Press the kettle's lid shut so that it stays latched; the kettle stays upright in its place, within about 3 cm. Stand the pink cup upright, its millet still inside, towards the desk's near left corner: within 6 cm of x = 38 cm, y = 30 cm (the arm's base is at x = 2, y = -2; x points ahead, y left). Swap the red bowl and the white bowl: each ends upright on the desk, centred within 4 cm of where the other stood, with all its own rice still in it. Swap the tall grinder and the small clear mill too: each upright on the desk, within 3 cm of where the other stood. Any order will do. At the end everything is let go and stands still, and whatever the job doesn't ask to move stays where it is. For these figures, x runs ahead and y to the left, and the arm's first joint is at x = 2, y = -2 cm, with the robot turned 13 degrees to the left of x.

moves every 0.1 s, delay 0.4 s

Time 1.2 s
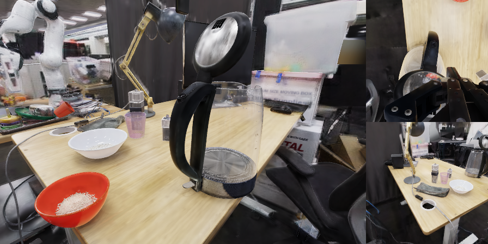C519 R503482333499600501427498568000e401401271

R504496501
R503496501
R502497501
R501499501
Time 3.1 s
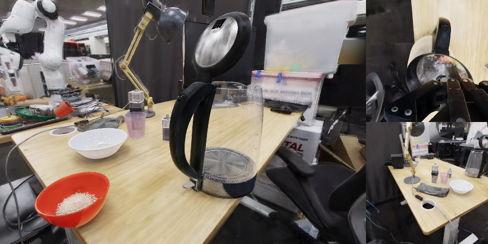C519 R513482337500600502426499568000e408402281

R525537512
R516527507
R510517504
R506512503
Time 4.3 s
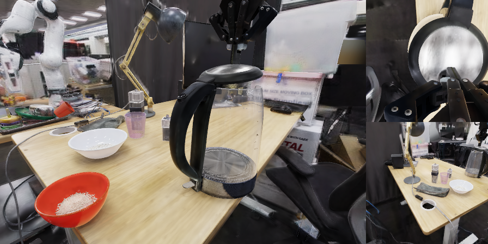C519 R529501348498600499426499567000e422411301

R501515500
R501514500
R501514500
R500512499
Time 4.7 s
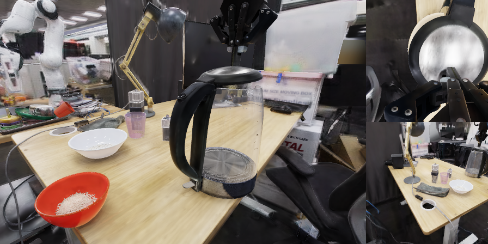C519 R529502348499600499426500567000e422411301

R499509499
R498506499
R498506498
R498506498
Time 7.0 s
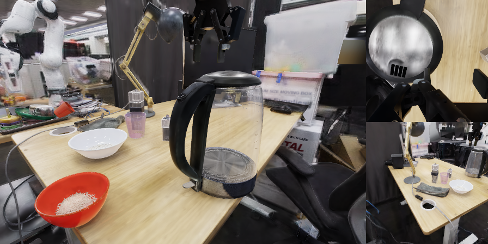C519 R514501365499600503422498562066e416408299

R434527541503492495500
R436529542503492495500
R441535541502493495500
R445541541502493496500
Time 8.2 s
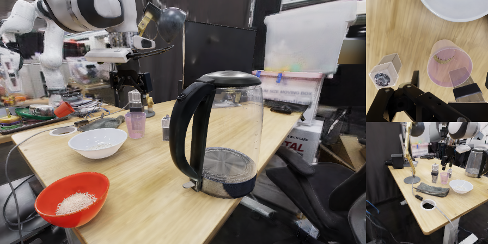C519 R461539402504599510408500540088e406410311

R499487508
R498488507
R497490504
R497494501
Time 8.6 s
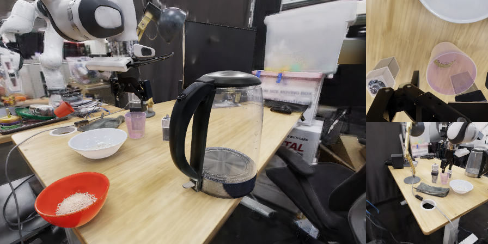C519 R461543403505599510409500541088e407412314

R498497498
R500500496
R500501496
R500501496
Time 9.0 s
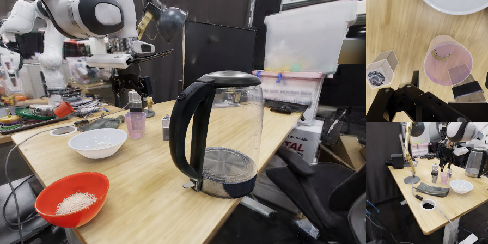C519 R461541405506599512409500541088e407412313

R499500498
hold
hold
hold
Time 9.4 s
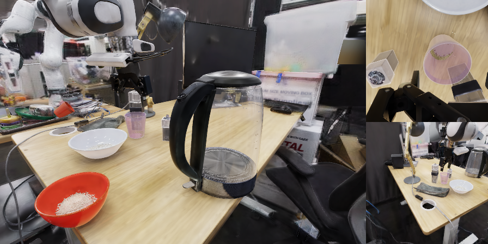C519 R461540405505599512409500542088e406411313

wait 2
R502508501
R504516503
R505531505
R506545507
R507545510
R507540512
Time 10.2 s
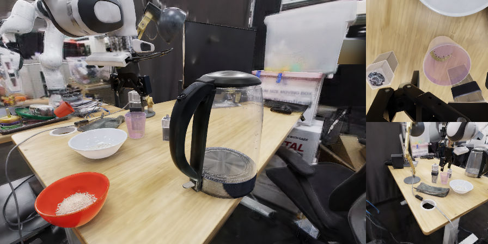C519 R460540405505599512409500542088e406412313

R507528513502498499460
R507518512502498499460
R507510511502498499460
R506507510503498499460
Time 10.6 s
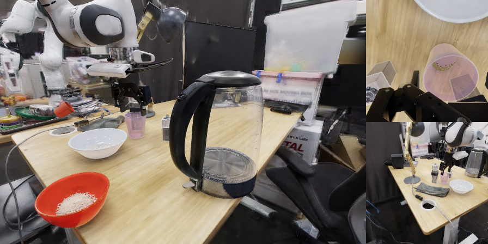C519 R460549404504599509410500543088e407414317

R506501508502498499460
R505495507502498499460
R505478501
R504462494
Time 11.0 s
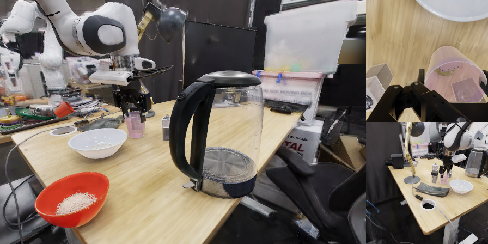C519 R460553405505599509410501543074e408417321

R503457490
R502458487
R500473488
R499488490
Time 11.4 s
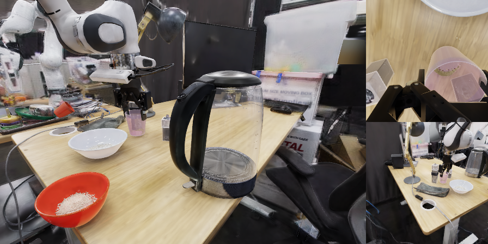C519 R461550406505599510410500543074e408416319

R499499492
R500504494
R501503496
hold
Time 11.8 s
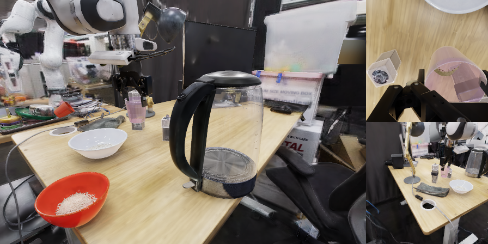C519 R462539405504599512410499543074e406411313

R502499502
R502498502
R502498502
R502499502
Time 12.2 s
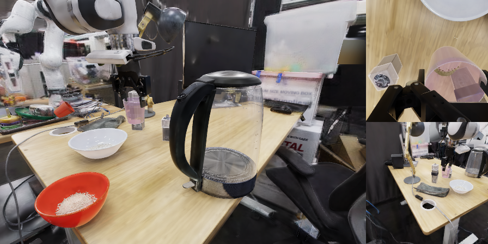C519 R461539403505599510409500541074e406411312

R501499502
hold
hold
hold
hold
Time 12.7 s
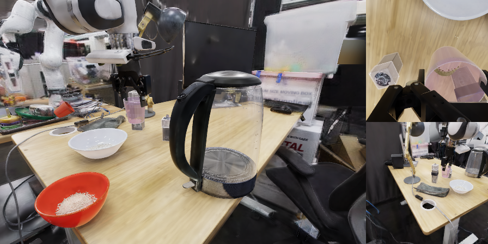C519 R462539403505599510409501541074e406411311

R499495498
R498489497
R488479484
R478471470
R458472454
R441475443
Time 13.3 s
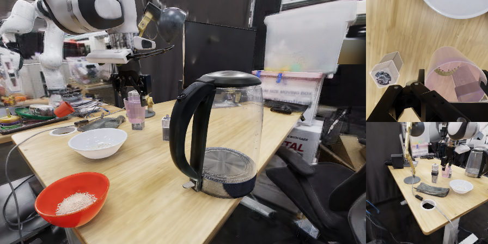C519 R462538403506599511409501541074e406410310

R426484442
R417492445
R412501456
R411508467
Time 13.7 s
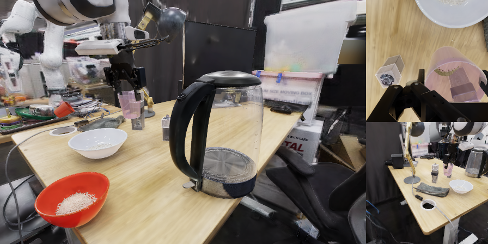C519 R457532397507599511409502542074e403406302

R413515482
R416520494
R422527507
R426533516
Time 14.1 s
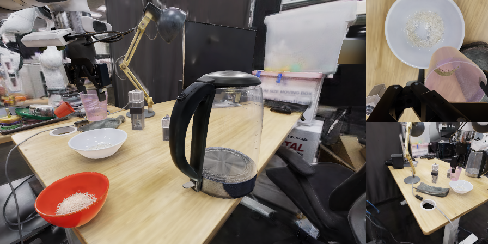C519 R433531383506599510409501541074e397401285

R441539521
R454544524
R474542521
R487537519
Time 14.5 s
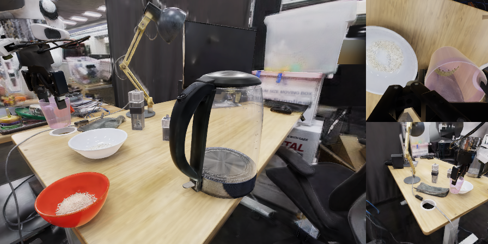C519 R407536380506599511409501541074e393400282

R496528515
R498521513
R500513511500501501514
R501509510500501501514
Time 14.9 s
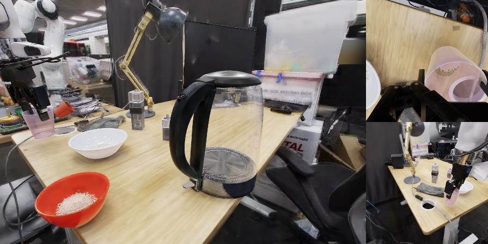C519 R392547383506599512409500541074e391402292

R501506509500501500514
R502504508499501500508
R502504508
R502504508
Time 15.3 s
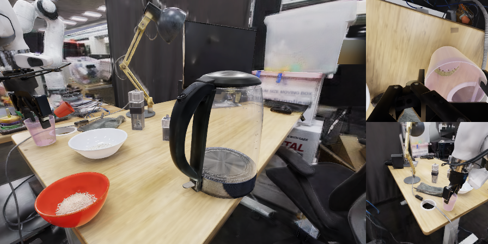C519 R391552384505599512409500541077e391404299

R502504506
R502504504
R501503501
hold
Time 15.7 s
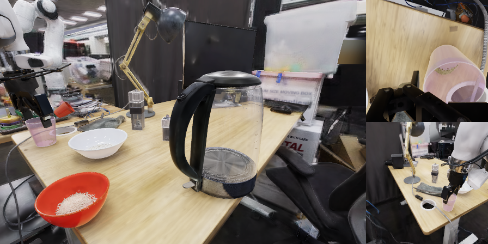C519 R391553385505599512409500541088e392404300

hold
R500498498
R500498498
R500498498
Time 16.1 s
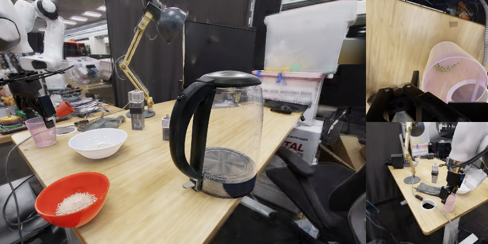C519 R392554387505599512409500542088e392405302

R500498498
R500498499
R500497499
R500497499
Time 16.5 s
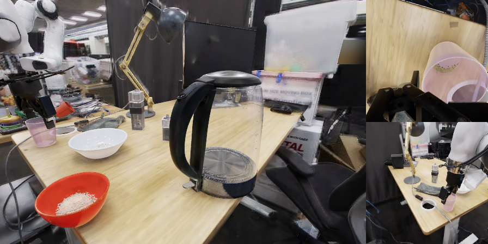C519 R392554387505599511409500542088e392405303

R499489498
R499481497
R500472495
R501466493
R518469482499500500500
R536474472498502499500
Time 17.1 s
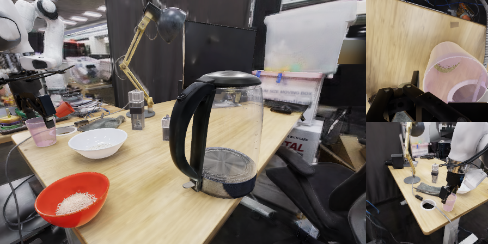C519 R392553387506599511409501542088e392405301

R556483457496505498460
R569489447494508496460
R573494438492510495460
R571497434491511493460
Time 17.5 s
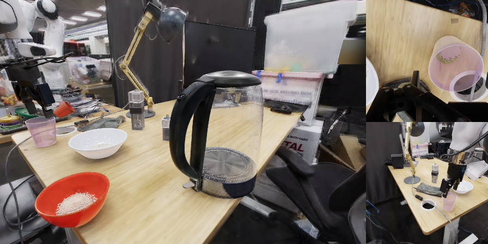C519 R395545385507599510410502544088e392402293

R566499430490512492470
R562501427490513492480
R556503424491514492490
R552505422491513492500
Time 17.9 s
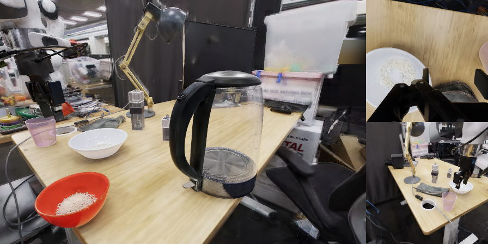C519 R415541371511599501415509553059e393400283

R543506427493510493500
R535507433495508494500
R523507450498505496500
R514507464500502498500
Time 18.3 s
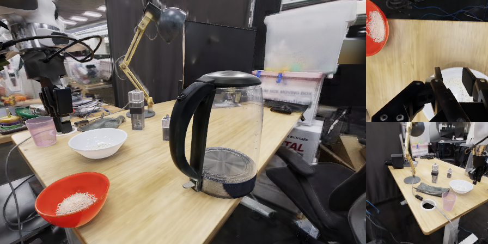C519 R434542349517598487425521562034e393400275

R506505480
R503503492
R501502498502498499500
R501502501503498499500
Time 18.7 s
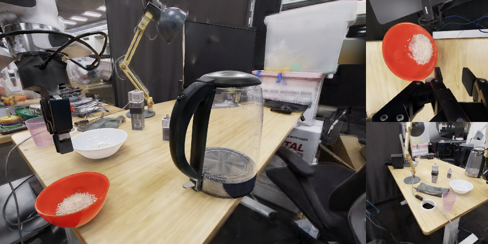C519 R445544330520596478432529567034e392400270

R501502501502498499500
R501502501502498499500
R501502501502498499500
hold
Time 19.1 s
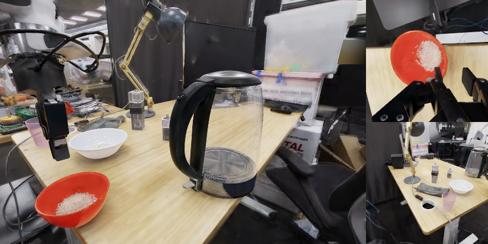C519 R446544327519595477433530568034e391400268

hold
hold
hold
hold
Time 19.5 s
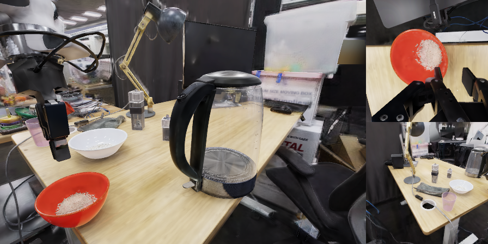C519 R446545327521596479432530567034e391400268

hold
R502508500
R504515501
R507529497
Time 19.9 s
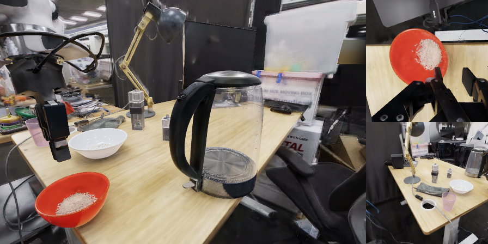C519 R447545327521596480432529567034e391400268

R509541495
R507541494
R505537495498502502500
R505526499498502502466
R506516502499502501466
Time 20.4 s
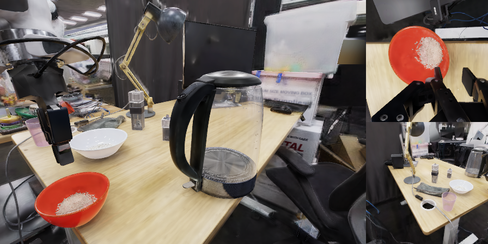C519 R448548327523596481431529567034e392400270

R507509503499501500469
R506506503499501500479
R506500503499501500489
R505496503
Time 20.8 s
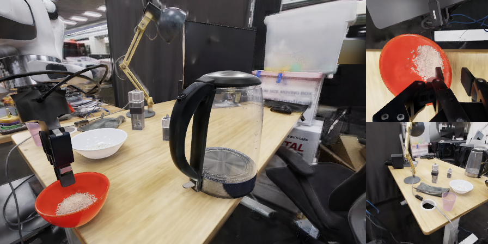C519 R448557324521596481431528567026e399400280

R505484504
R506472506
R506468506
R503468505
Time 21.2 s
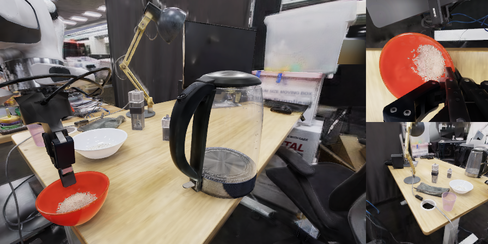C519 R449557325521596481431529567003e400401281

R498477502
R496485500
R494492498
R493496497497500502497
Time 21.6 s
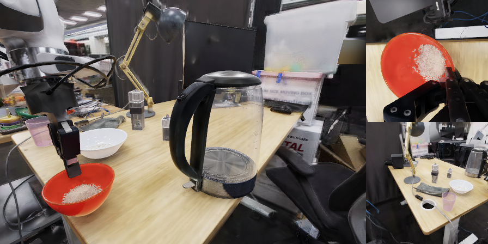C519 R452552326522596481433528568003e397400278

R493497497497500502497
R493497497497500502497
R495497499
R497497500
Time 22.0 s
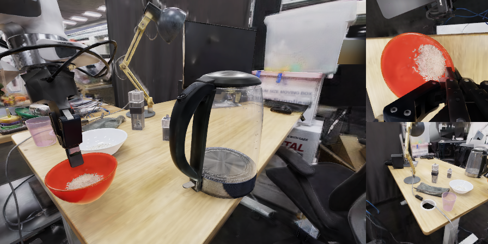C519 R453548327523596482433529568003e394400273

R500498500
hold
hold
hold
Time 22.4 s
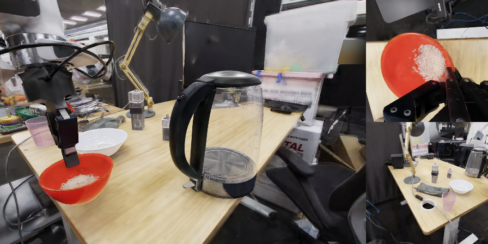C519 R451548326521596480432530567003e394400273

hold
R506500506
R511500512
R525502529
R538505544
R551511559
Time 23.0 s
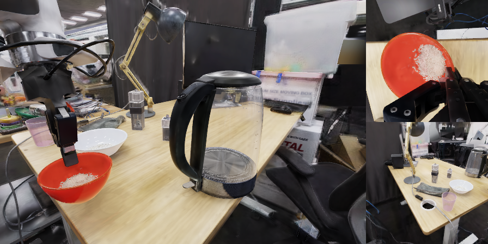C519 R451547327521596479432530567003e394400273

R560517569
R561526569497500501497
R559532567497500501497
R545538551497500501497
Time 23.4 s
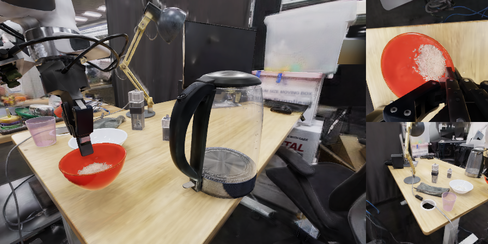C519 R457545334522596482432529568003e397400277

R532540536497500501497
R518535521
R510529512
R505521507500499501527
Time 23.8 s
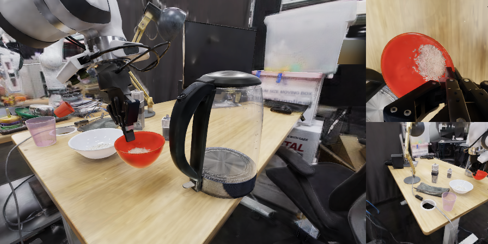C519 R473547353522596482432528568003e407404295

R503515505501500500527
R502512505501500500525
R501511504501500500515
R501511504501500500505
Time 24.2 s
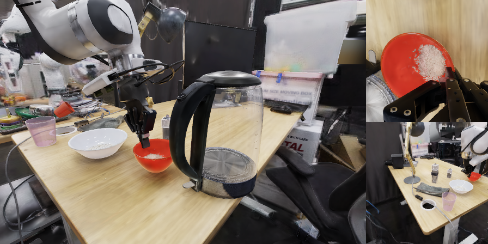C519 R479555359521595479432530567004e414410306

R500511504
R500511503
R500510504
R501508503
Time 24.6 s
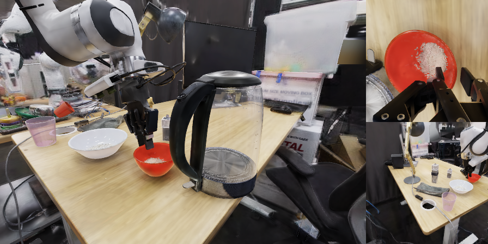C519 R480555359521595479432530567030e415411307

R501504502
R501501501
hold
hold
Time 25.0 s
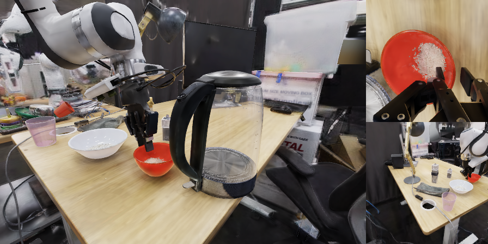C519 R479557360521596479432530567030e416411308

hold
hold
hold
hold
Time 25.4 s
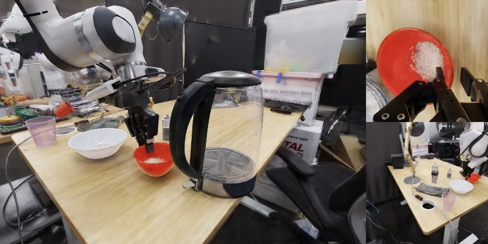C519 R480558360521596479432529567030e416412309

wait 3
R498491500
R497484502
R491471504
R485462505
R463460506498491498500
R442463507496484496500
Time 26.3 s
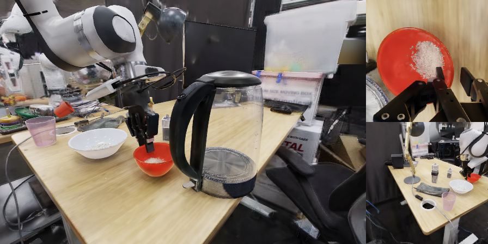C519 R480558361521596480432529568030e416412308

R423472504494473492500
R414480501493467488500
R414487498493463486500
R417491497493462485500
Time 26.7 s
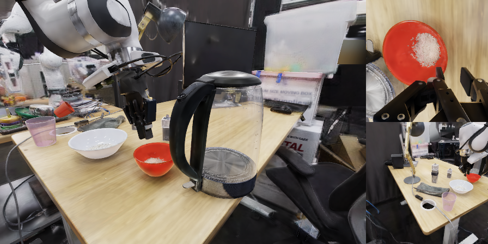C519 R477549365524595482430530565030e411408304

R420494497494462485500
R421497499494462485500
R430500500495469486500
R439503501496475488500
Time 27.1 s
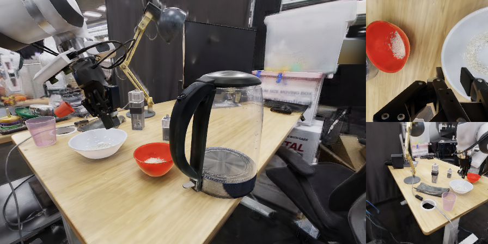C519 R452544369540591488416541537030e401404296

R461506501497484491500
R479508501498491493500
R494506500498497495500
R501505500498499497500
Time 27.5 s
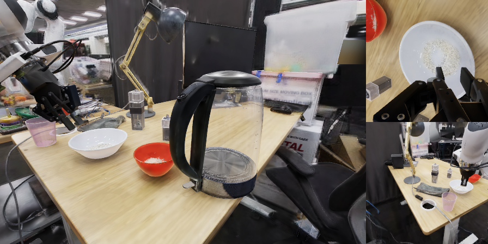C519 R429545370551586501414551505030e394402292

R502503501498499497500
R502501502499499497500
R502500502499499497500
R502500502499500497500
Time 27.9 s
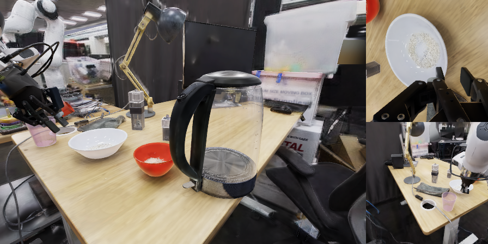C519 R418547370556583507417556494030e391402293

R502500502
R500501503
R500501502
hold
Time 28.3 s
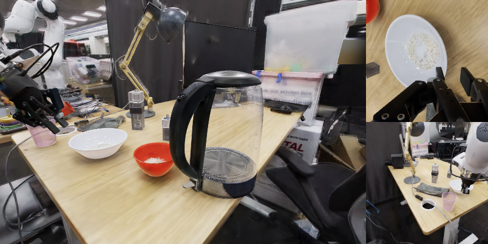C519 R418548370556583506418556493030e391402293

hold
hold
hold
hold
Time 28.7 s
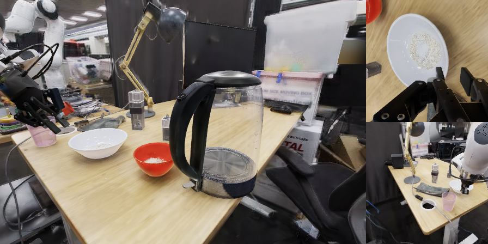C519 R418548371558581506419558493030e391403294

R505506501
R509513503
R518525503
R525536504
R523536503
R517533503499501504500
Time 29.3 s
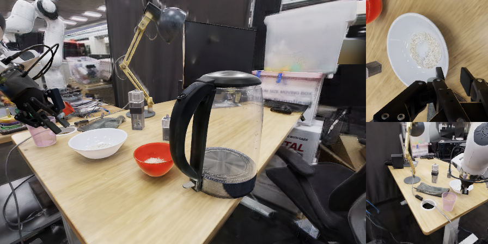C519 R418548371558581506419558493030e391403295

R509524504499500504470
R503515504500500504470
R500509503501500504473
R499506502501500504484
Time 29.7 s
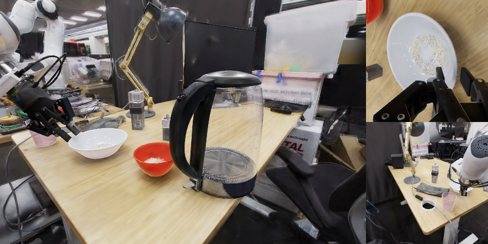C519 R425555371561579506421561492030e394405303

R499499500501500504494
R500493499501500504500
R500481494501500504500
R500469488501500504500
